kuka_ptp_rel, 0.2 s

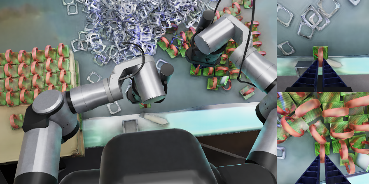R joints -56 -50 54 -74 -71 79 -39, 402 -266 43, 0 0 -100, -32 -95 0, 12. L joints -66 14 -62 -85 57 95 12, 288 -49 74, -1 0 -100, -1 -100 0, 11. Camera 131 -7 1104, 18 -2 -98, -11 -99 0

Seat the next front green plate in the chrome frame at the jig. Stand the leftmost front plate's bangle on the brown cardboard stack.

R: PTP_REL {A1 0.03, A2 -0.04, A3 -0.01, A4 -0.05, A5 0.00, A6 0.00, A7 0.03}
R: GRIP(0.0)
L: PTP_REL {A1 -0.15, A2 5.75, A3 0.34, A4 -8.11, A5 3.24, A6 1.50, A7 -8.20}
L: GRIP(0.0)
